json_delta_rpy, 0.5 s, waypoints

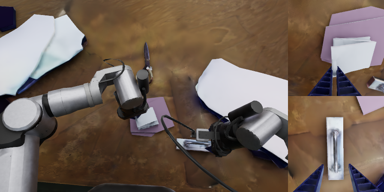R 298 -288 104, 1 26 -96, 100 -3 0, 49. L 391 9 101, 1 -4 -100, 36 -93 4, 9. Camera 165 -38 840, 41 2 -91, 4 -100 0

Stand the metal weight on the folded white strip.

{"right": {"position": {"x": -0.1, "y": 0.2, "z": 0.1}}, "left": {"position": {"x": -0.1, "y": -1.7, "z": -32.9}, "rotation": {"roll": 0.0, "pitch": 0.1, "yaw": -0.3}, "grip": 0.00}}
